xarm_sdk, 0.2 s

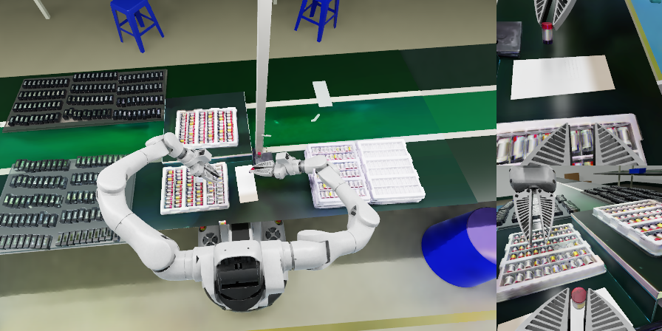R 524 -99 107, 24 88 -42, 95 -31 -9, 17. L 487 97 110, -14 -55 -83, -99 9 11, 26. Camera -183 -22 1393, 49 -3 -87, -8 -100 -1
right.set_servo_cartesian([523.5, -99.2, 106.6, -168.0, -64.7, 61.2])
right.set_gripper_position(122)
left.set_servo_cartesian([487.1, 97.4, 109.8, 172.5, -33.6, -91.1])
left.set_gripper_position(182)

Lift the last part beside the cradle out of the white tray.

right.set_servo_cartesian([548.0, -122.7, 108.2, -171.3, -59.9, 61.2])
right.set_gripper_position(91)
left.set_servo_cartesian([490.7, 118.1, 107.0, 172.3, -28.7, -91.0])
left.set_gripper_position(183)
